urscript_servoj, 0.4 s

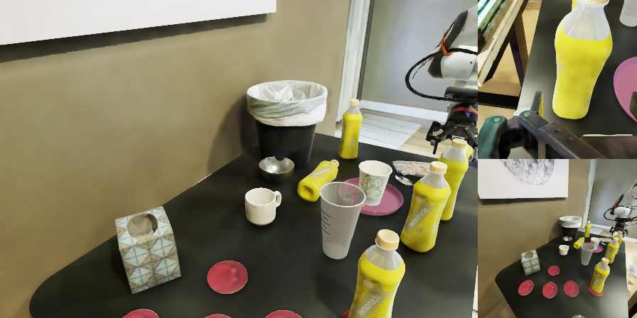R joints -42 56 -28 -81 34 72 2, 288 -379 149, -11 83 -54, 99 14 1, 87. Camera 219 573 564, 61 -65 -46, -75 -66 -5
servoj([-0.7271, 0.9753, -0.4935, -1.4130, 0.5871, 1.2566, 0.0311])
rq_move(2)

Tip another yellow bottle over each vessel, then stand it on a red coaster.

servoj([-0.7597, 1.0335, -0.4820, -1.3419, 0.6060, 1.2261, 0.0573])
rq_move(1)
